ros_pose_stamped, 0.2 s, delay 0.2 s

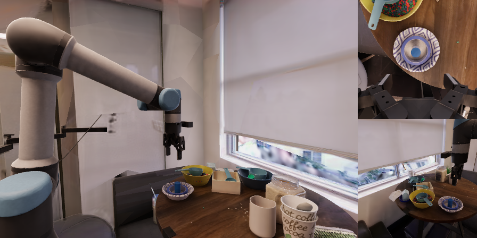R 487 163 195, 0 -1 -100, 15 -99 1, 85. Camera 163 -551 414, 44 89 -6, 90 -44 -1
pose: {position: {x: 0.4867, y: 0.1633, z: 0.1946}, orientation: {x: 0.997, y: 0.075, z: -0.002, w: 0.004}}
gripper: {position: 0.0847}

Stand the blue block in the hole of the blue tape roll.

finished: true
